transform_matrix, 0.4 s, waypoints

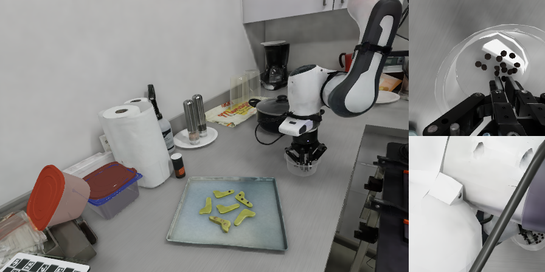R 393 -54 16, -9 -4 -99, -87 -48 10, 11. Camera 251 594 488, 60 -66 -45, -77 -62 -13
matrix: 0.481 -0.872 -0.090 0.393 -0.876 -0.480 -0.043 -0.054 -0.005 0.100 -0.995 0.016; gripper: 0.011

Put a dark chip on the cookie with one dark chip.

matrix: 0.483 -0.871 -0.092 0.391 -0.876 -0.481 -0.046 -0.056 -0.004 0.103 -0.995 0.038; gripper: 0.000
